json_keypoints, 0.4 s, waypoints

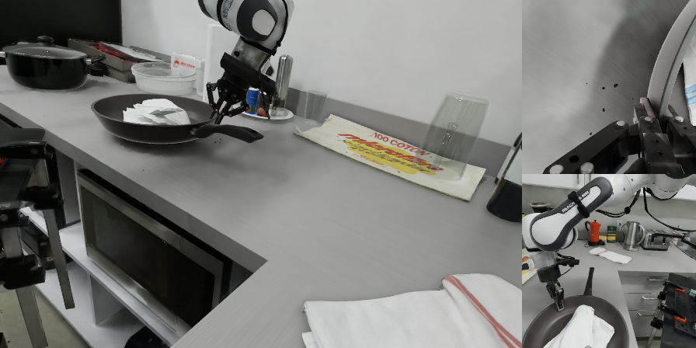R 567 281 58, -37 11 -92, -87 31 39, 6. Camera 314 -510 312, 42 80 -43, 91 -40 14
{"arm": {"points": [611.7, 267.7, 168.2, 578.4, 277.0, 52.5, 555.4, 285.0, 62.8]}}

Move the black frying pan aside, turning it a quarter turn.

{"arm": {"points": [610.0, 269.3, 145.2, 571.8, 281.4, 31.6, 554.4, 286.8, 39.8]}}
